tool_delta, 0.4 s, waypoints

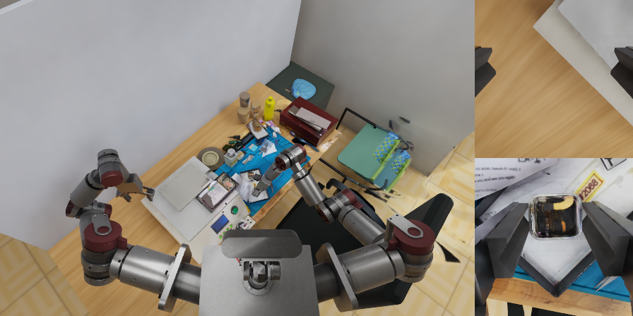R 84 1223 558, -22 97 13, 51 0 86, 39. L -426 1107 459, 0 100 -2, 100 0 3, 82. Camera 1263, -1 86 52, 100 1 0

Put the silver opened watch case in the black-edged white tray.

R497500514499500501489 L500500500
